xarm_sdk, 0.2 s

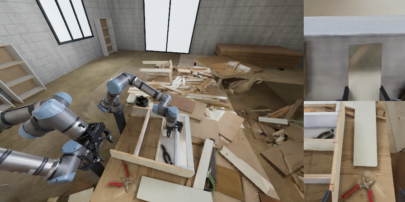R 371 -364 415, 48 2 -88, 2 -100 -1, 87. L 664 -7 91, -3 0 -100, -2 -100 0, 41. Camera 623 -551 929, -15 75 -64, 98 19 0
right.set_servo_cartesian([371.2, -363.7, 414.5, -179.4, -28.6, 0.6])
right.set_gripper_position(847)
left.set_servo_cartesian([663.6, -6.7, 91.5, 180.0, 1.6, -0.9])
left.set_gripper_position(399)

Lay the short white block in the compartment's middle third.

left.set_servo_cartesian([662.8, -5.6, 46.0, 180.0, 1.8, -0.9])
left.set_gripper_position(8)
